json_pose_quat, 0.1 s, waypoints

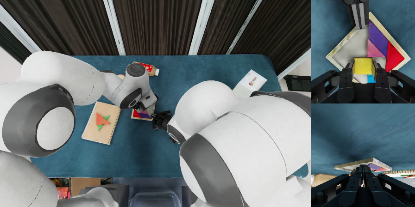R 413 10 28, 55 61 -57, -75 67 0, 1. L 477 73 24, 1 0 -100, -65 76 0, 32. Camera 111 -9 867, 41 2 -91, 2 -100 -1
{"right": {"position": [0.413, 0.010, 0.028], "rotation": [0.425, -0.362, 0.808, 0.189], "gripper": 0.001}, "left": {"position": [0.477, 0.073, 0.024], "rotation": [0.002, -0.344, 0.939, -0.002], "gripper": 0.032}}

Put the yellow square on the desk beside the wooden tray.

{"right": {"position": [0.403, 0.000, 0.001], "rotation": [0.401, -0.367, 0.820, 0.179], "gripper": 0.000}, "left": {"position": [0.474, 0.037, 0.059], "rotation": [0.000, -0.350, 0.937, 0.000], "gripper": 0.000}}
